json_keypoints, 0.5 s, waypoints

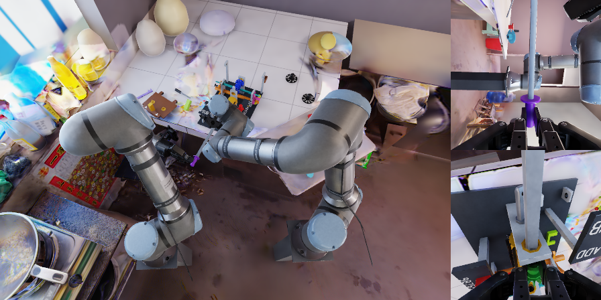R 611 11 117, 58 -8 -81, 47 85 25, 20. L 338 167 112, -50 -87 3, 1 2 100, 14. Camera -122 18 1068, 47 0 -89, -4 -100 -2
{"right": {"points": [542.1, 20.1, 214.5, 602.0, -6.3, 111.9, 620.8, 27.8, 122.1]}, "left": {"points": [397.6, 270.7, 108.9, 337.8, 167.2, 129.2, 337.4, 166.5, 94.8]}}

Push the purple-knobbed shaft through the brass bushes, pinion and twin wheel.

{"right": {"points": [539.5, 23.2, 212.6, 606.4, 2.9, 114.5, 615.7, 19.9, 119.4]}, "left": {"points": [397.6, 270.8, 108.8, 337.6, 167.2, 122.0, 337.4, 166.7, 102.0]}}
